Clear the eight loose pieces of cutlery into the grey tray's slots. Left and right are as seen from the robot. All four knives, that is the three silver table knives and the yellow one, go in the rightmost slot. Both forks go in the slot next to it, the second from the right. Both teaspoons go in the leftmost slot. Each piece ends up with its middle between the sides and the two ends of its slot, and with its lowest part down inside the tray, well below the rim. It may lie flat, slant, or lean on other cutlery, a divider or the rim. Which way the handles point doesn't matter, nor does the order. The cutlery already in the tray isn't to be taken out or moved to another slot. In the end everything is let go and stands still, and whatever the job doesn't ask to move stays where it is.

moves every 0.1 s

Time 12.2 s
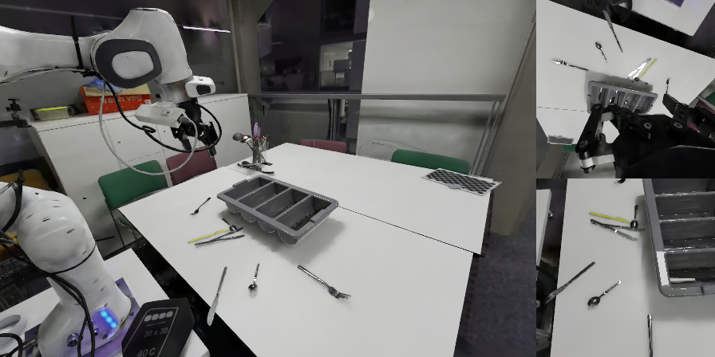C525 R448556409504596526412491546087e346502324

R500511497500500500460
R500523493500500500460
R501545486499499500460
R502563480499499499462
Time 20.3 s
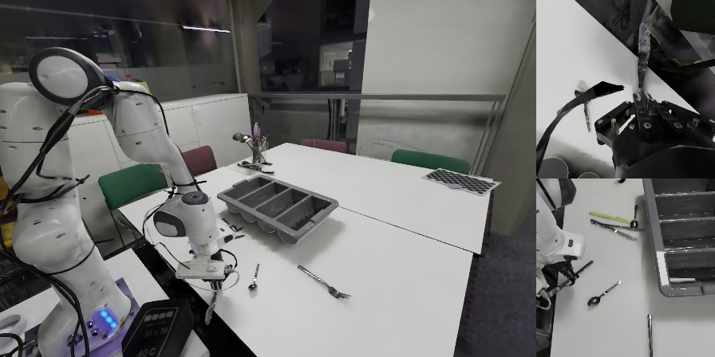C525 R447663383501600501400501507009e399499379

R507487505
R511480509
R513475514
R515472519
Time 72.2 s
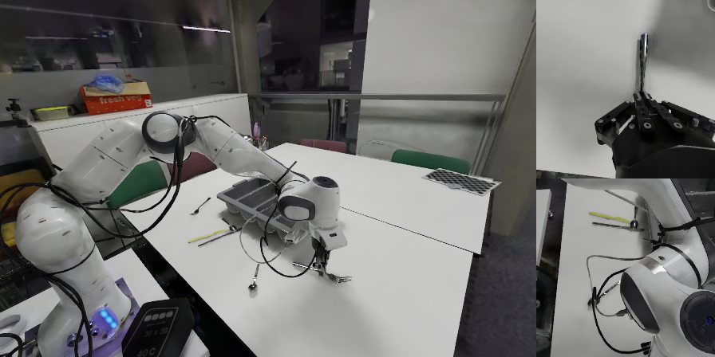C525 R536662392501600499550500587008e431540401

R497482498
R496487498
R495492497
R494496496
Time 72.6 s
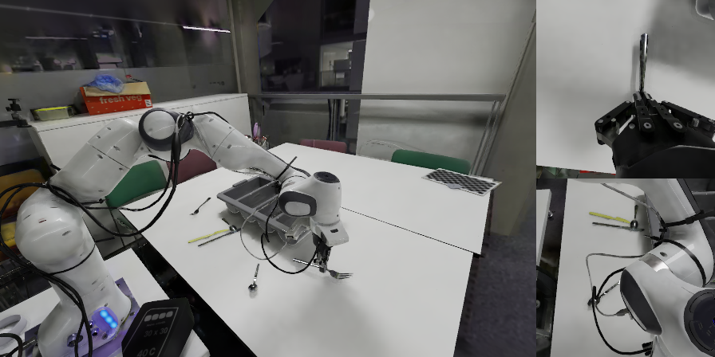C525 R536658392501600500550499587008e430538400

R494497496
R495498497
R496498498
R497499499
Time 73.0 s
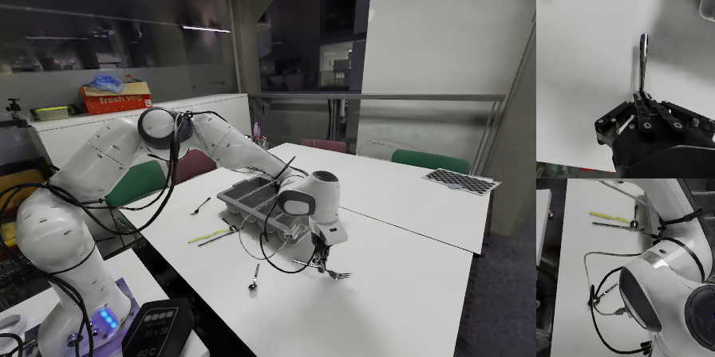C525 R535658391500600498549501587008e429537401

hold
hold
hold
hold
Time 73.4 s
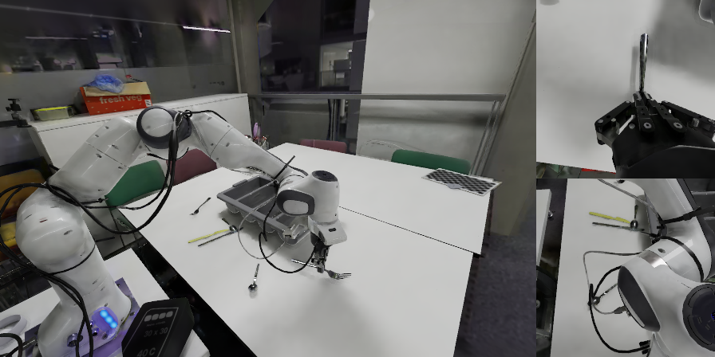C525 R534657391500600499550501587008e429537401

R502500500
R502500500
R502500500
R502500500
R502500500
R502500500
R502500500
R502500500
R502500501
R502500501
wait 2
R499490500
R496479500
R490462503501496499492
R481449507501492500492
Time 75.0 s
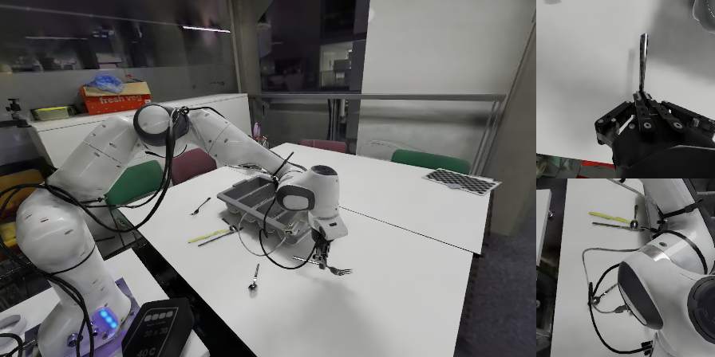C525 R536652391503600497549501587008e427534400

R472443517502488500492
R465443526504484500492
R462449536505480501492
R462455542505477501492
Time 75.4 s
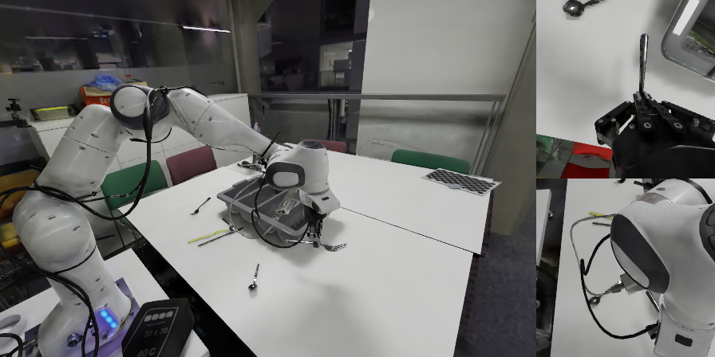C525 R532637398506600499539499592008e419523400

R466463547504475500492
R470468550503474499492
R475474553503472498492
R479478555503471497492
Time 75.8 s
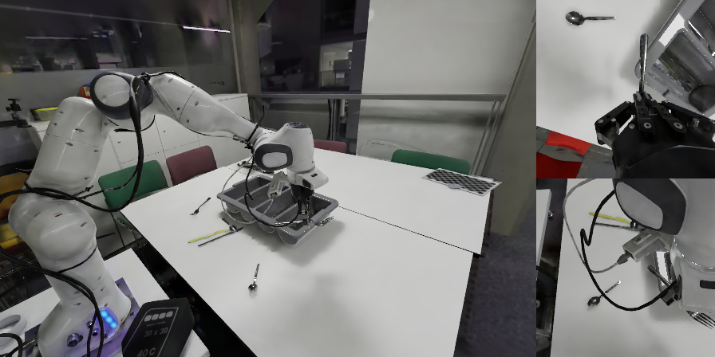C525 R524625417508600503513495599008e410515399

R483483557503470496492
R487487558503469495492
R490491560502469494492
R493493561502469494492
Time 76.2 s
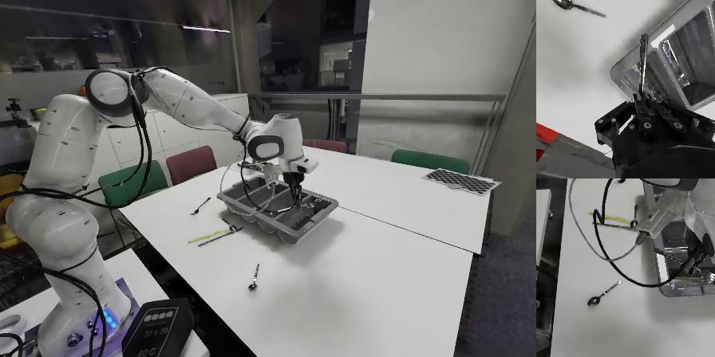C525 R521621433511599508488493599008e406513400

R495497563501470493492
R496500563501470493492
R496506563500471493492e505513512
R496513562499472492492
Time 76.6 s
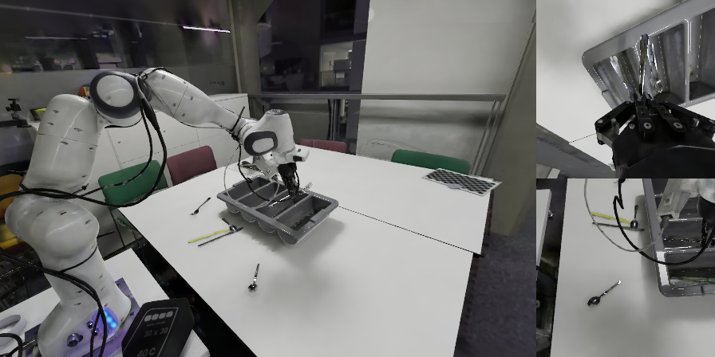C525 R517619455515598514458493591008e404514403

R496524559499474492492
R496533556499475493492
R494545547498478494492
R494554540498480494492
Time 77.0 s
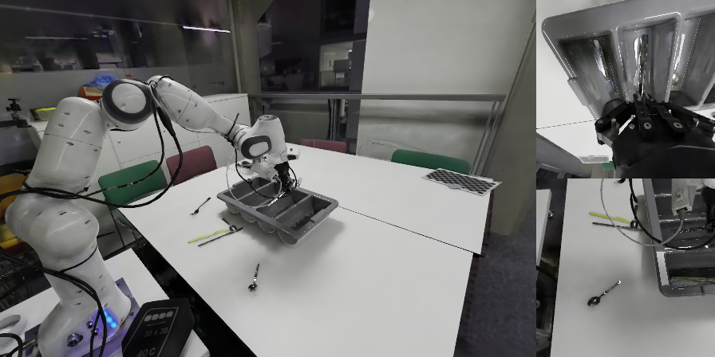C525 R512626472518597517439497579008e405518407

R495560528499483495492
R496563519499486496492
R500557511500491497492
R503550505501494499492
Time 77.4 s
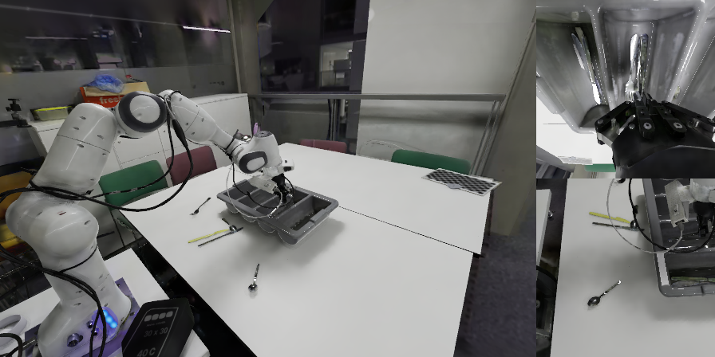C525 R509640477520597517430502572008e407524412

R505539502501496500492
R506531502
R507524503
R507521504
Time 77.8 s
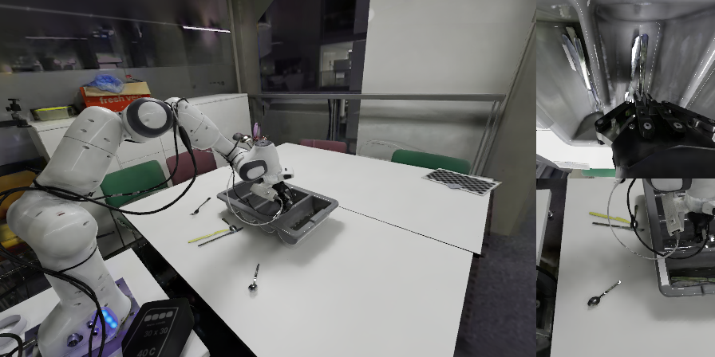C525 R508649477520597517429502571008e409529414

R506517504
R506514503
R506511503
R506509503
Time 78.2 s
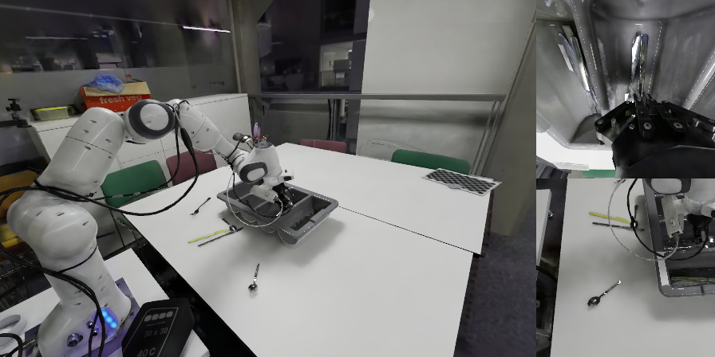C525 R508651477520597517429502571008e409530415

R506509503
R506509502
R504507501
R502504501
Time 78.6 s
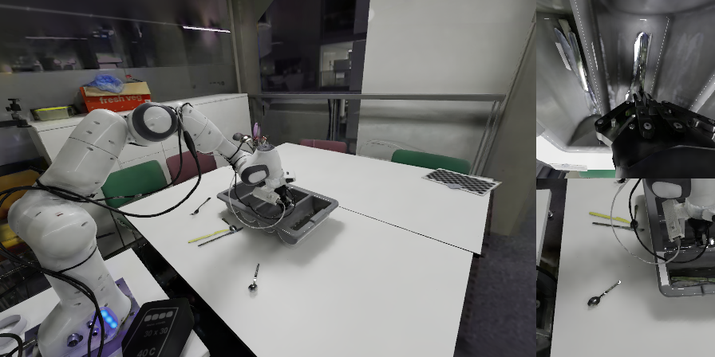C525 R510653478519596518428501569008e411532415

hold
R499498501
R499498501
R499498499
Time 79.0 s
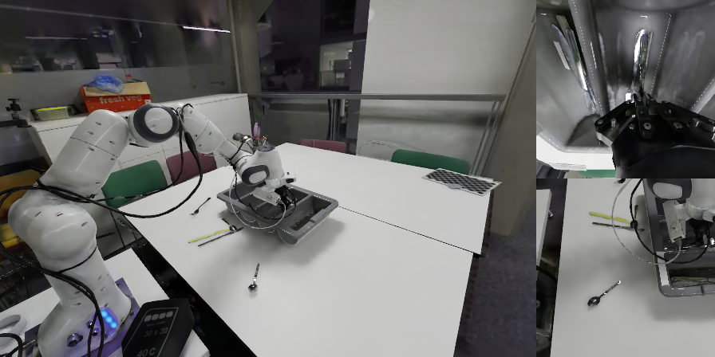C525 R510653478519596519428501569008e411532416

R499499499
R498499498
R498499498
R498499498
R498499498
R498499498
R498499498
R498499498
R498499498
R498499498
R498499498
R499499499
R499498499
R499498500500501500514
R499498500500501500508
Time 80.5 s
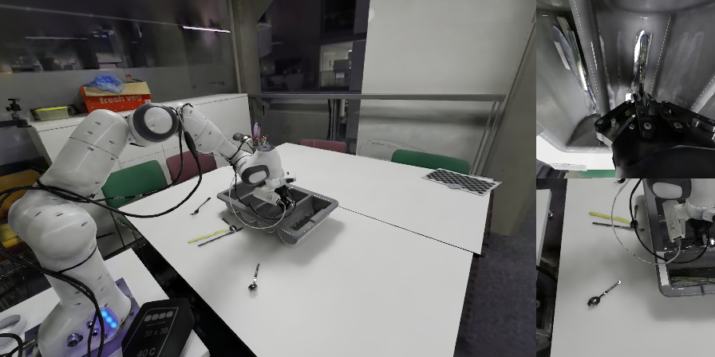C525 R510653478519596519428501569013e411532415

R499499500500501500507
hold
hold
hold
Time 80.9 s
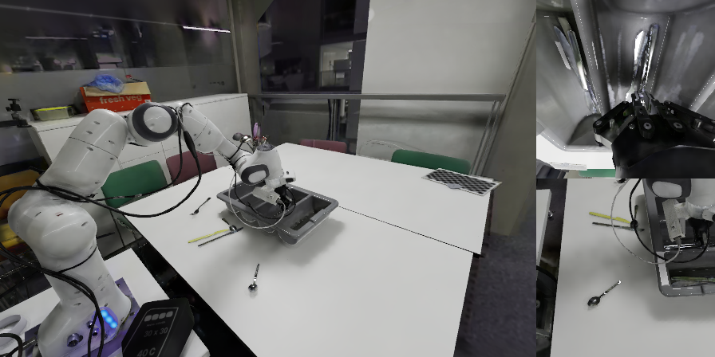C525 R510653478519596519428501569016e411532415

hold
hold
R499491499
R497480498
R488461493
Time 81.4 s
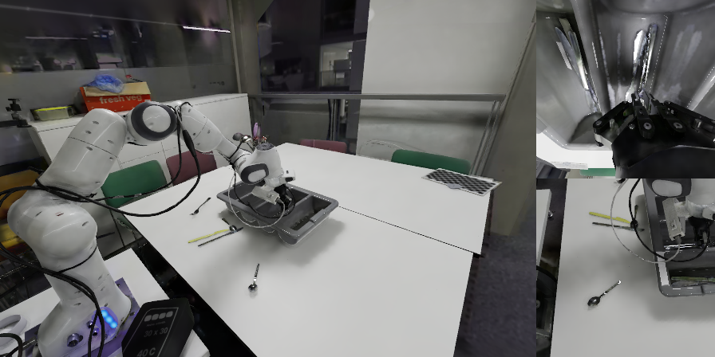C525 R510651478520596519428501570016e409530415

R479446487499502501500
R461437479497504504500
R446435472496506507500
R429446467495509509500
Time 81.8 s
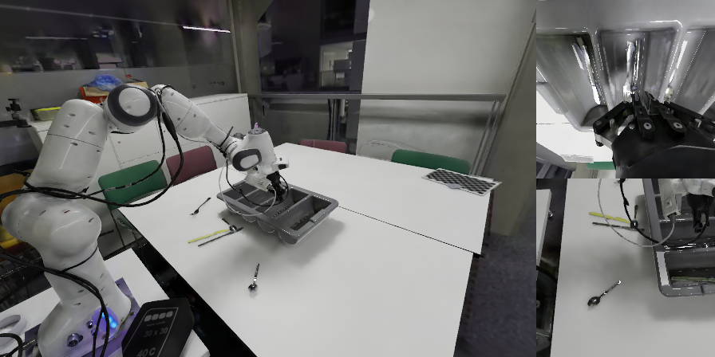C525 R501634475519597517432501573016e400518410

R418458463494510510500
R410478462493512510500
R407492463493513510500
R408507466493513510500
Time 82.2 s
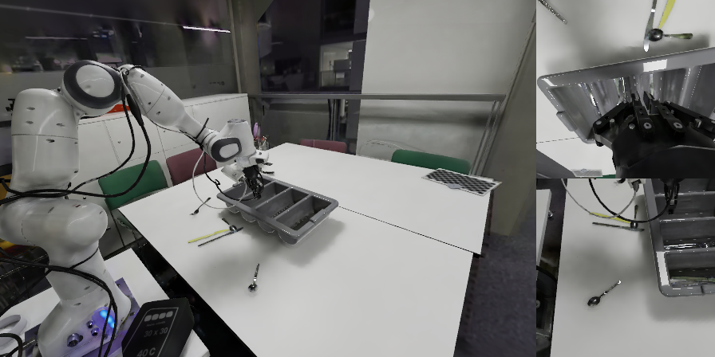C525 R480627469513599511440499580016e389506401

R411515468493513510500
R417522470493512508500
R422526472493512507500
R427530475495510504500
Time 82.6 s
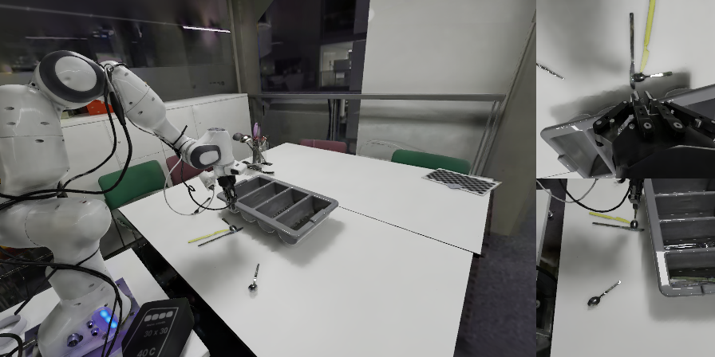C525 R452635461503600503452499587016e382500394

R431533478496509502500
R438534481498505499500
R443534484500503499500
R454530489
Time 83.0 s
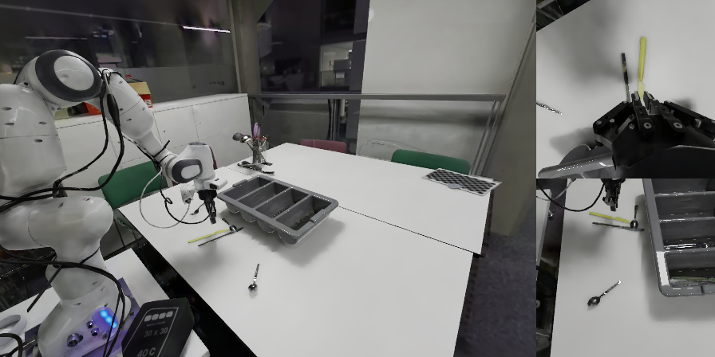C525 R428648454500600498458502591016e377499393

R462527492
R477523497
R487521500
R498515504
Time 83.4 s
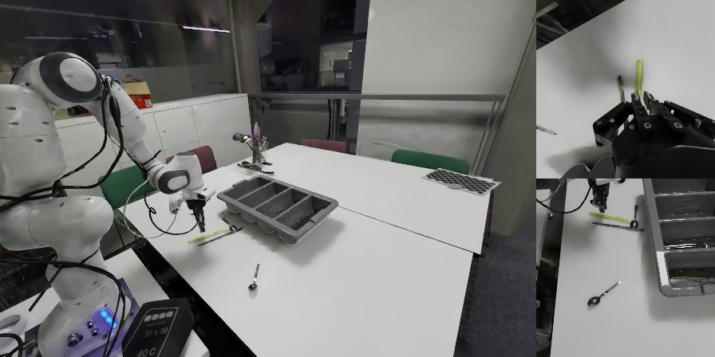C525 R417655451500600499459501591016e375499395

R505510506
R509505507
R510502507
R510501508
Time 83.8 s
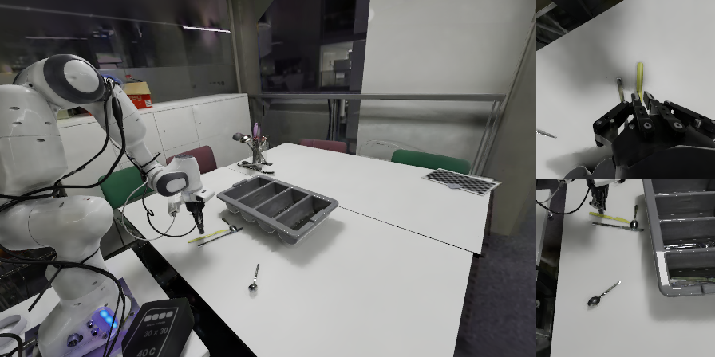C525 R417656451501600499460501592016e375500396

R509501507
R507502507
R504502505
R501502503
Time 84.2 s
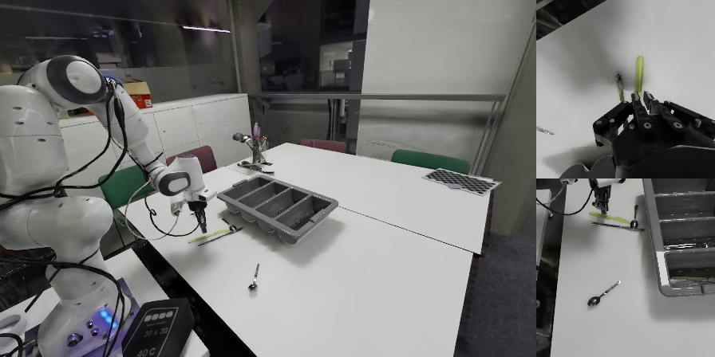C525 R419656452501600500459500591016e375501397

hold
hold
hold
hold
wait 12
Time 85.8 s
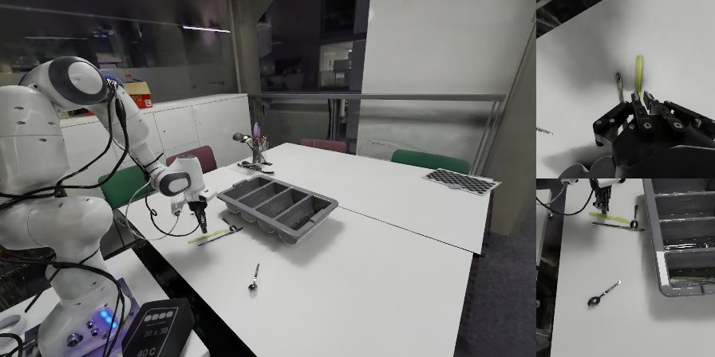C525 R419657452501600500458501591016e375501398

R499501500500500500519
R500503499500500500519
R500506499500500500515
R500508499500499500505
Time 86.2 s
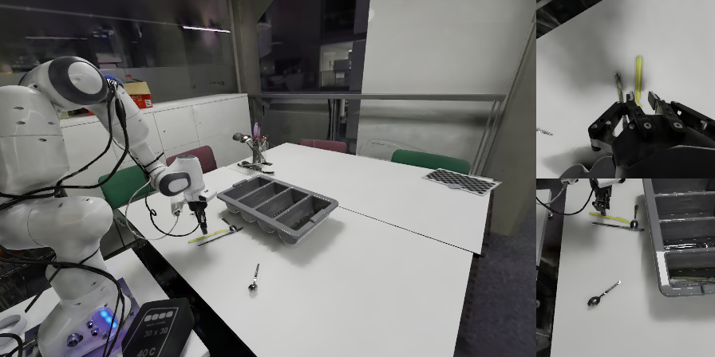C525 R419657453501600500459500591035e375501398

R500511499
R501514498
R502514498
R504516498
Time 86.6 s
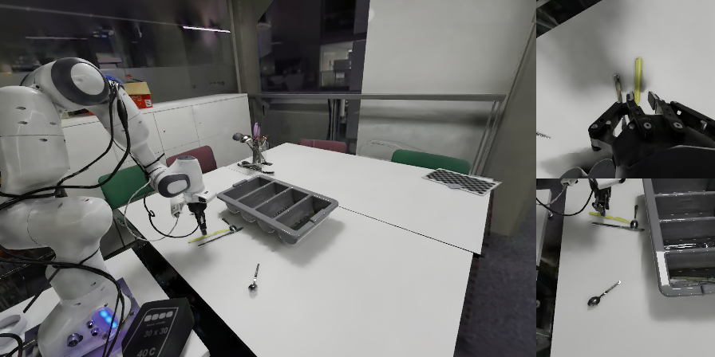C525 R418658453500600501459500591034e375502399

R504516498
R504514499
R504515500
R504515501
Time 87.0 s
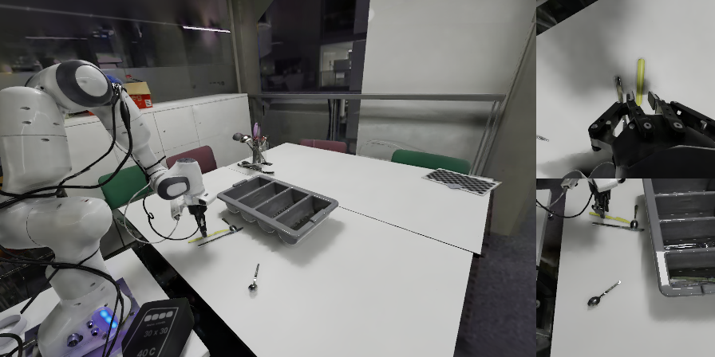C525 R418660452501600500459500591034e376503401

R504514502
R504512502
R504510503
R504508504
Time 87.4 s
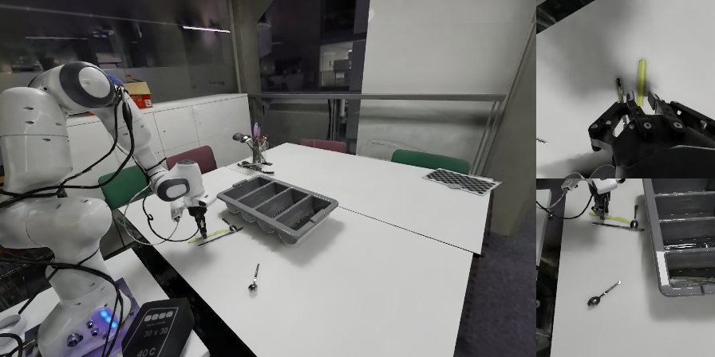C525 R418662451501600500459500591034e376504402

R504508504
R504507503
R504507502
R503506501
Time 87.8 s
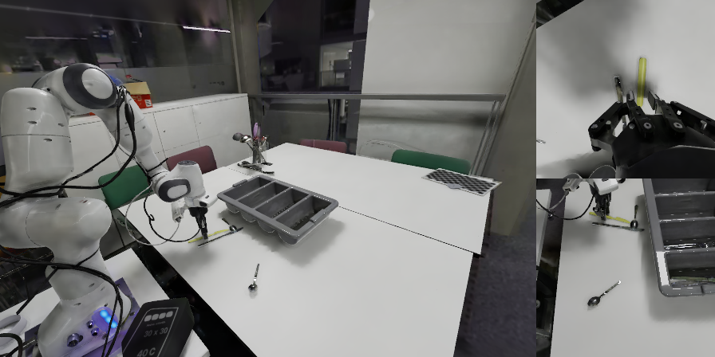C525 R419663452501600500458500591034e376505403

R502503501
hold
hold
hold
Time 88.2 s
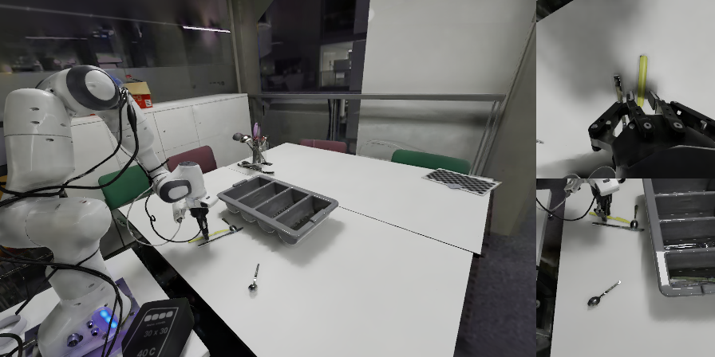C525 R419664452501600500458501591034e377506405

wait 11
R499500498
R499500498
R499500498
hold
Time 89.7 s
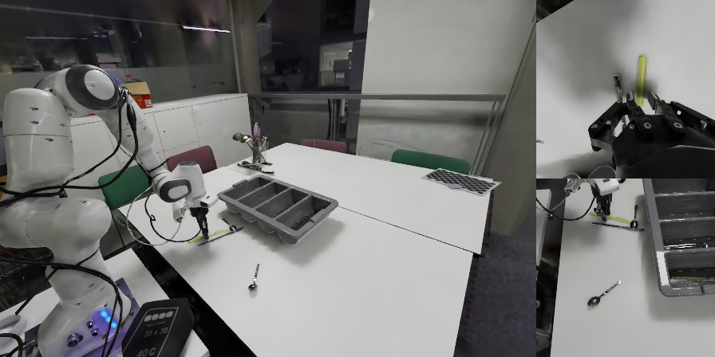C525 R419664452501600500458501591034e377505404

hold
hold
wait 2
R500500500499500500465
R500500500499500500465
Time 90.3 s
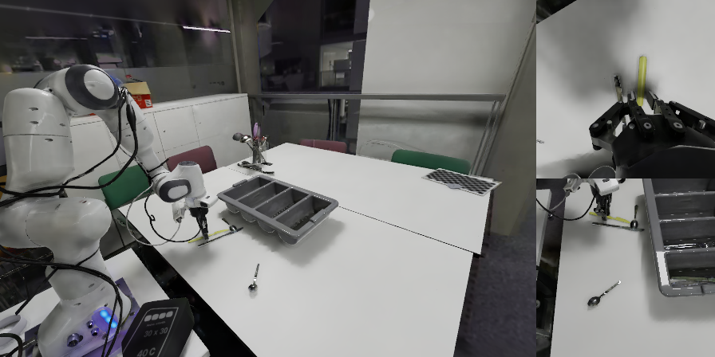C525 R419664452501600500458501591025e376505404

R500500500499500500469
R500501500499500500480
R500501499499500500486
R500501499499501500486
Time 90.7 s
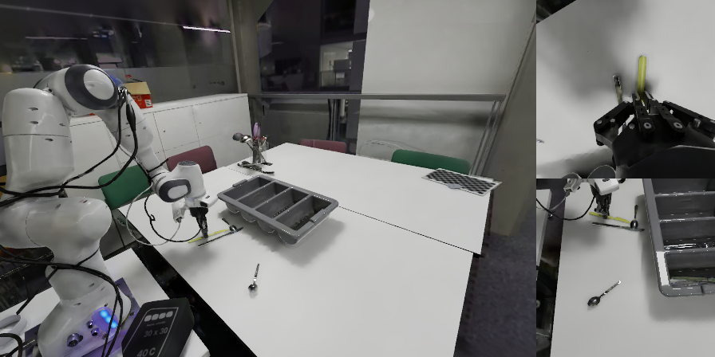C525 R419663452502600500458501591013e376505404

R500501499499501500486
hold
hold
hold
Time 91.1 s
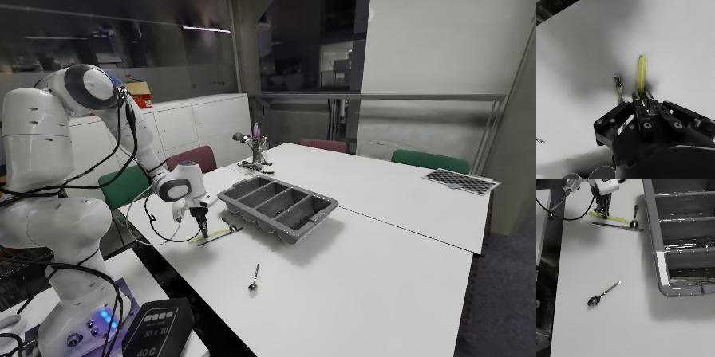C525 R419664452501600499458501591013e376505404

hold
hold
hold
hold
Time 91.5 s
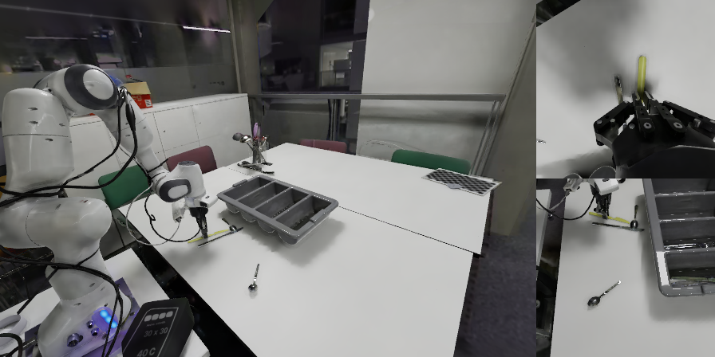C525 R419664452501600499459501591013e376505404

hold
R502490500
R503479499
R508461496
R510447493
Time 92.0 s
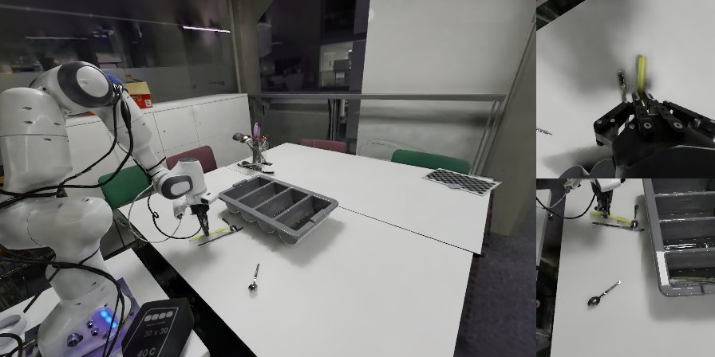C525 R422659452504600497458504591013e375503400

R516436490503500502490
R519432486503500503490
R530430486504500503490
R539429487504500503490
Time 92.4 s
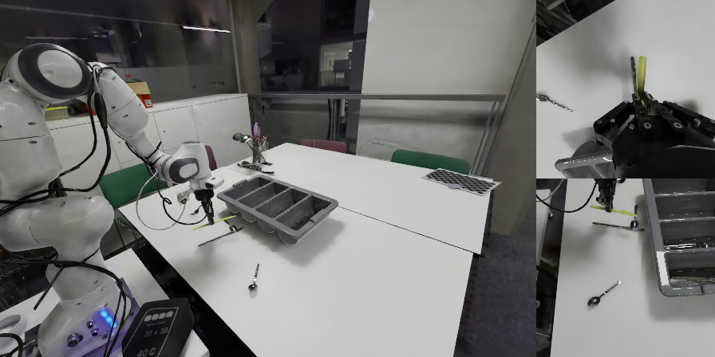C525 R432641448504600497458505590013e379496384

R551434493505498503490
R562437499505496501490
R573446506505493499490
R580455510505490497490
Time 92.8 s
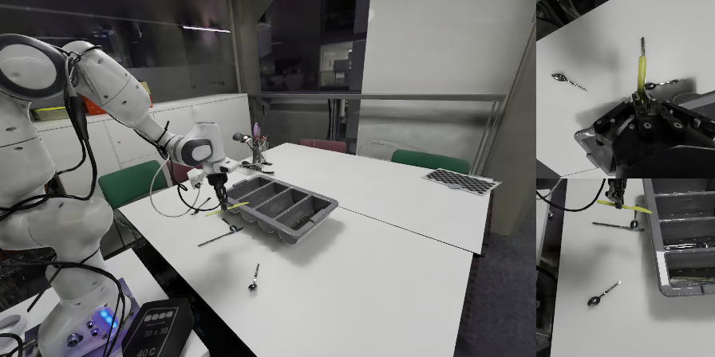C525 R447626445503600501458501591013e383493371

R585467514505487495490
R588476518504486495490
R592488521503485493490
R595497523502485492490
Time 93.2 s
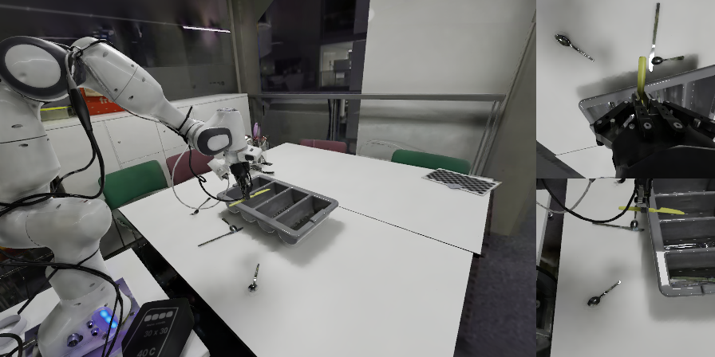C525 R475614447508599510448496586013e385495379

R597510524502484491490
R597519525502484492490
R595532523502484492490
R594541521502485492490
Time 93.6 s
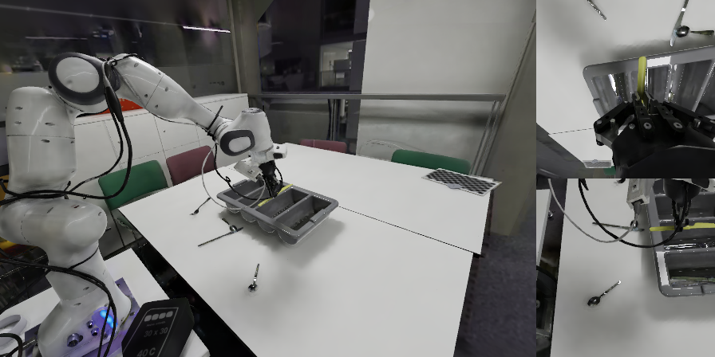C525 R501617450515598514438498579013e393505396

R585553518502487493490
R578562515503488494490
R562565513503490494490
R550565511503491494490
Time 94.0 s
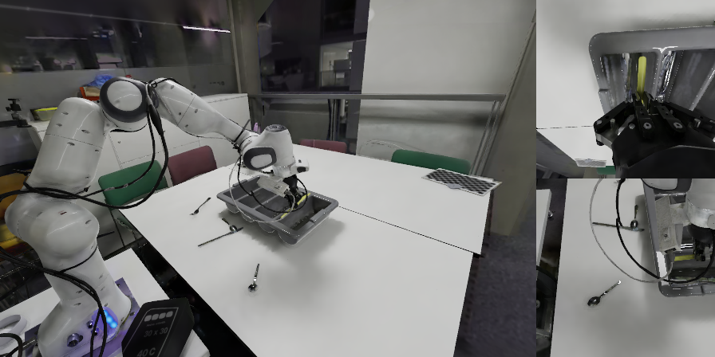C525 R519633450517597515432500573013e407518406

R536556511503494495490
R526547512503495496490
R519535512504496497490e524527504
R516527512504497497490e519521501
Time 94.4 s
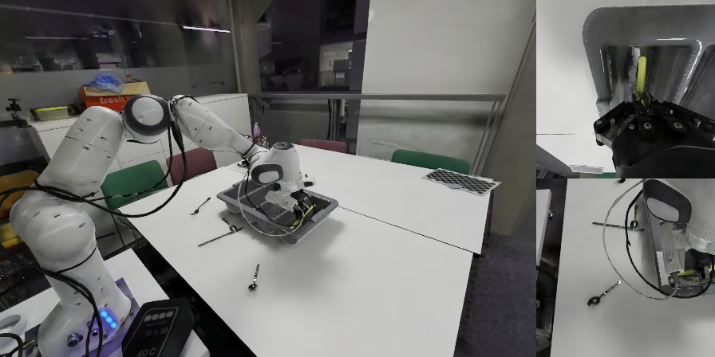C525 R524647450517597515430502571013e414528409

R514521510504497497490
R512517508504497497490
R511512508504497497490
R510509508504498497490
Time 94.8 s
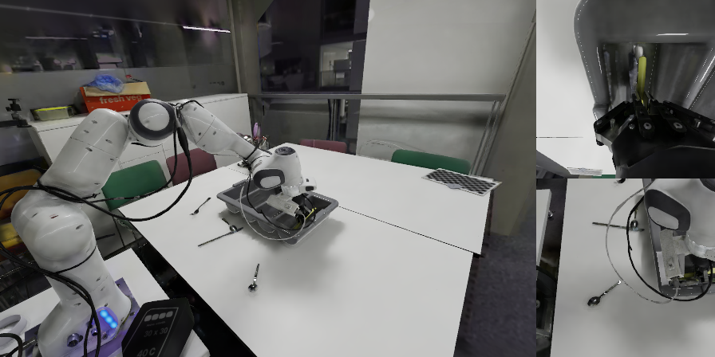C525 R525650450517597515429501571013e416530410

R509506508504498497490
R509505508504498497490
R509505507504498497490
R509505507504498497490
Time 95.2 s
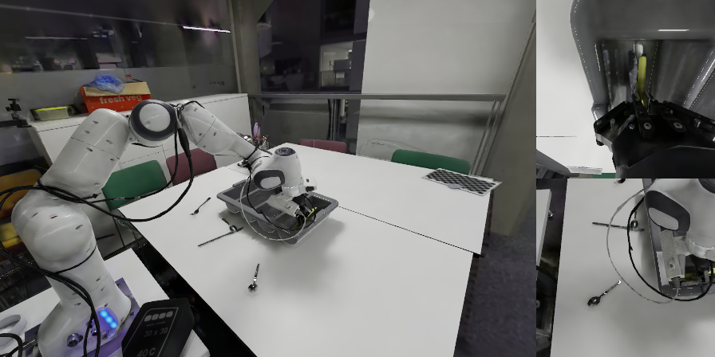C525 R526651451518597517429501571013e417531409

R507505505503498498490
R505504503
R503502502
hold
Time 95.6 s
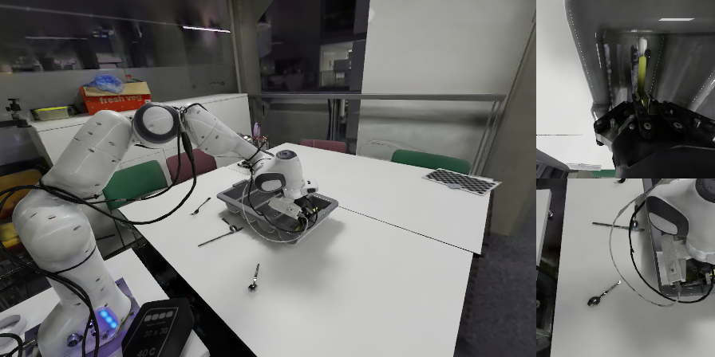C525 R528652452519596519428501570013e418532409

R500498501
R499498501
R498499500
R498499499
R498500499
R498500499
R498500499
R498500499
R498500499
R498500499
R498500499
R498500499
R498500499
R498500499
R498500499
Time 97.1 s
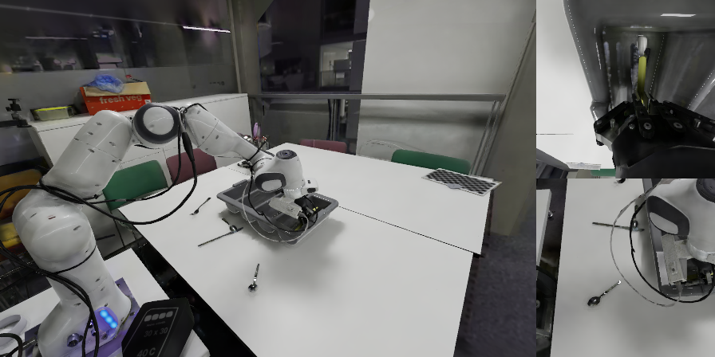C525 R528652452519596519428501569013e419532409

R498499499499500500514
R499498499499500500508
R499498499500500500508
R499498499
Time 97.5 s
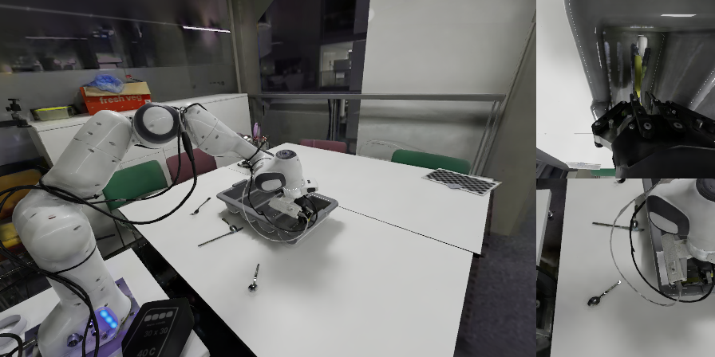C525 R528652452519596519428501569021e418532409

R499499498
hold
hold
hold
